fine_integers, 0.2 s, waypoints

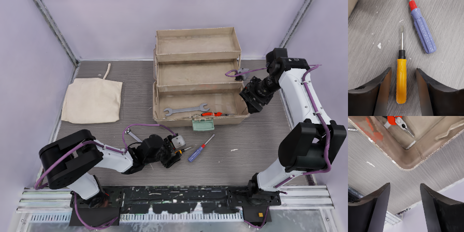R 321 -320 181, 21 25 -95, 77 -64 1, 55. L 178 -7 19, 35 -76 -55, -91 -42 1, 45. Camera -112 -5 864, 49 1 -87, -1 -100 -1
32091,-31955,18070,-26892,-12718,-4552,5529,17826,-654,1897,20087,-12840,10802,4517

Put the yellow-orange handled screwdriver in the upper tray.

32107,-31957,18072,-26895,-12722,-4570,5501,18033,-495,1522,20156,-12880,10697,4508
